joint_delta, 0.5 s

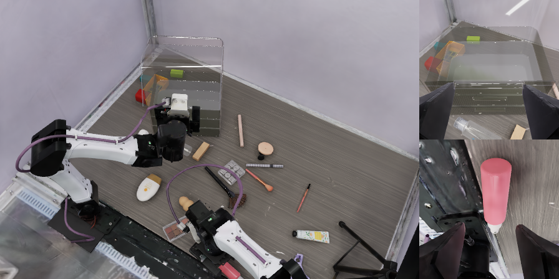R joints 68 73 47 -64 0 -10, 63 -161 69, 0 0 -100, 98 -19 0, 56. L joints -47 82 52 21 -74 -7, 352 165 255, 89 46 -5, 46 -89 -1, 74. Camera -231 -288 1215, 47 28 -84, 51 -86 0

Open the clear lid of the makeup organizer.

R500500500500500500499 L479465703237482473482
